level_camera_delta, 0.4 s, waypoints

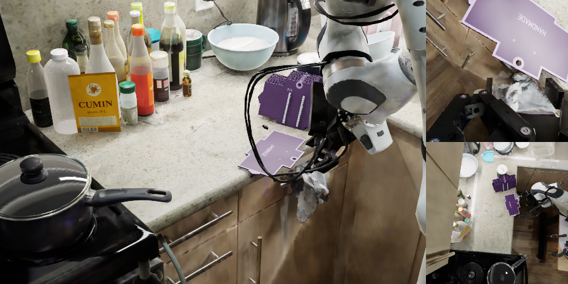R 223 743 1109, -43 82 37, 14 -35 93, 69. Camera 764, 0 54 84, 100 0 0

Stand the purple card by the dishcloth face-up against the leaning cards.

R499494494533477517469
